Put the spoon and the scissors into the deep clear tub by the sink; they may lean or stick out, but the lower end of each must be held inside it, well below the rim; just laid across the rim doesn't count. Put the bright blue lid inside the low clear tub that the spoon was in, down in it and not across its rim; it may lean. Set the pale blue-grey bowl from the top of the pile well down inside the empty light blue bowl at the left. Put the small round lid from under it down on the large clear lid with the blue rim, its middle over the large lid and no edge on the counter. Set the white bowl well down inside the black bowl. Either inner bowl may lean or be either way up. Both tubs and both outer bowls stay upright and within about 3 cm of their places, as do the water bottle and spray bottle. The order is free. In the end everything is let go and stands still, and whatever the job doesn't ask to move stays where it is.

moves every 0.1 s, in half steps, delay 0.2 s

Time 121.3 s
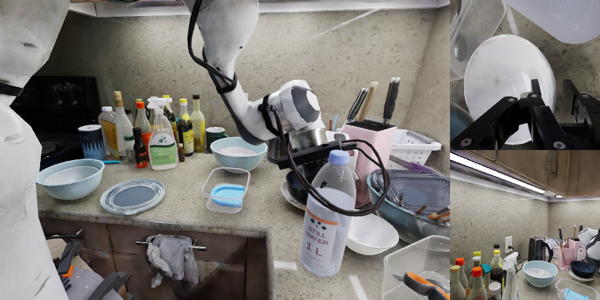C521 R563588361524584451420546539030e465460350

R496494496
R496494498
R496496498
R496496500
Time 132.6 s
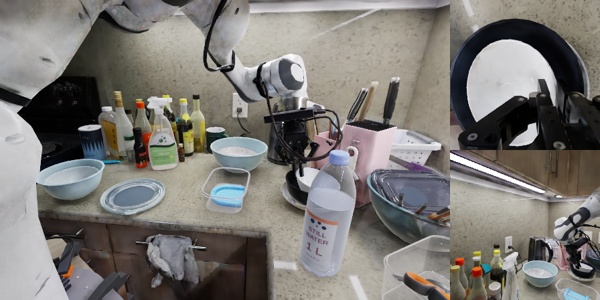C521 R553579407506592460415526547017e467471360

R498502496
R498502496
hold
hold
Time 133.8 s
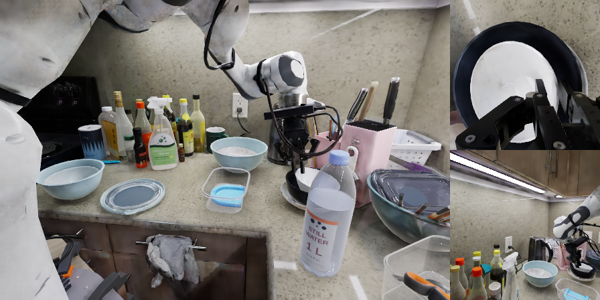C521 R553576407505591459415526546020e467469359

R439392460526504504500
R414398435533504508500
R407420432533502508500
R408438434533502508500
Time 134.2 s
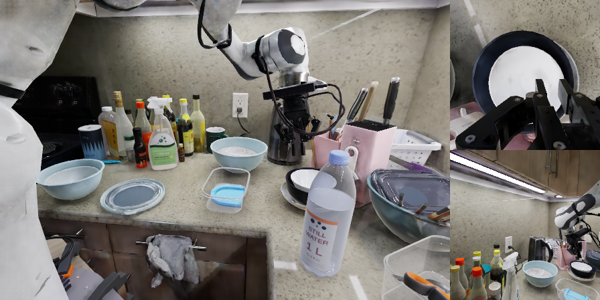C521 R551561406506593465416524549020e463461353

R429466452524500506500
R448488471518498505500
R467504488514498503500
R480510499512498503500
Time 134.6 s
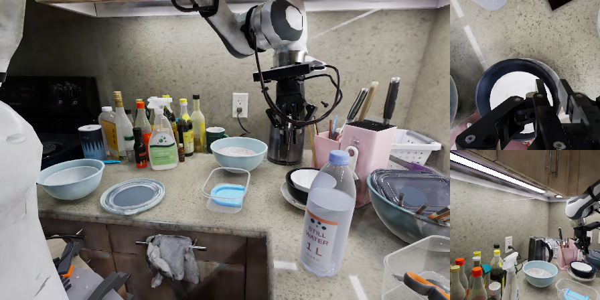C521 R542550398503596473417518553020e455448340

R486510503512498501500
R488506507512498501500
R488502503510498501500
R492496501506498502500
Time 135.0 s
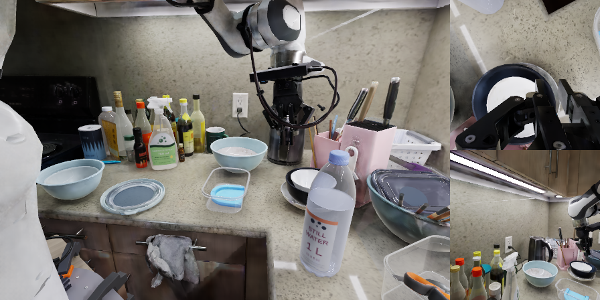C521 R540551397503597476417516553020e453446337

R496496500
R500496500
hold
R504502500
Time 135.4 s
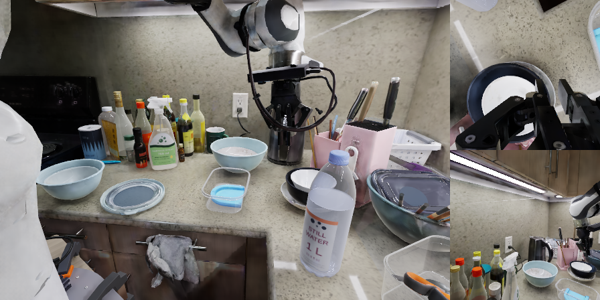C521 R538551397503598479417514553020e452445336

R504504500
R504504500
R504502500
R504502500
R504502502
R504502502
R504502502
R504502502
R504502502
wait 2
R502498502
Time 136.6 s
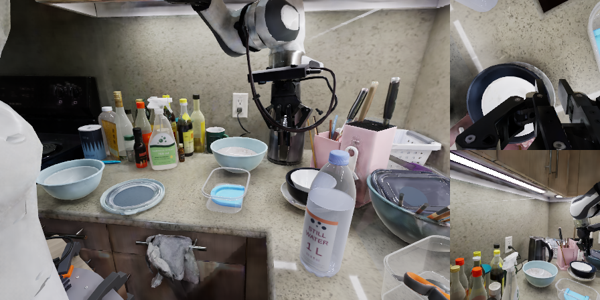C521 R538551397503598479416513553020e452445335

R502498502
R502498502
hold
hold
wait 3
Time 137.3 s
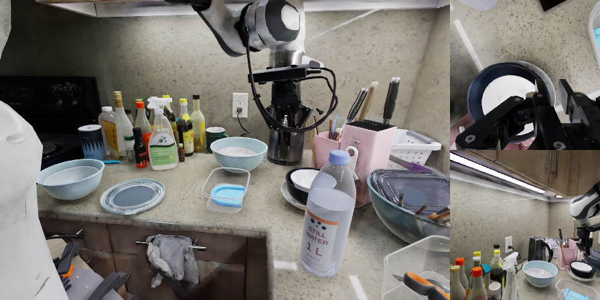C521 R539551397503598479416514553020e452445336

hold
hold
hold
hold
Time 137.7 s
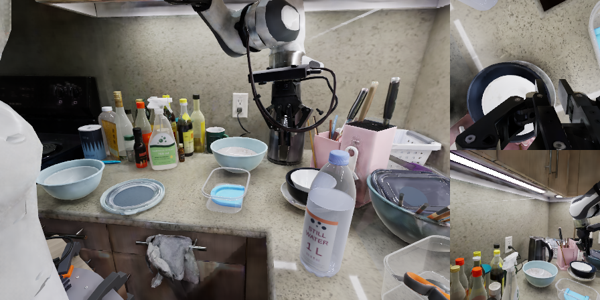C521 R539551397503598479416514553020e453445336

hold
hold
hold
hold
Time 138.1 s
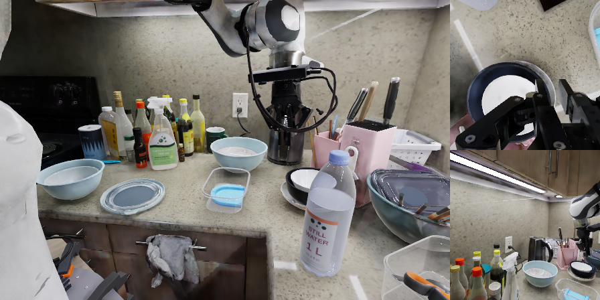C521 R539551397503598479416514553020e453445336

done
